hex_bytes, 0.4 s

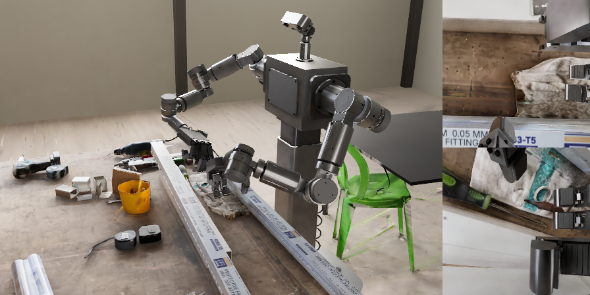R -96 779 1921, -4 100 -8, -9 8 99, 49, tips -59 -63 139, -71 -119 138, -47 -138 137, -6 -90 63. L 39 778 1664, 38 88 -29, -68 48 56, 92, tips -60 64 141, -78 164 130, -58 194 128, -11 105 33. Camera 861, 0 34 94, 100 0 0

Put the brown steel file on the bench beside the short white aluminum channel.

8008008008008008009658008008008008008008008008008008008007DF8337E280281D83643C800800800800800800800800800800800800
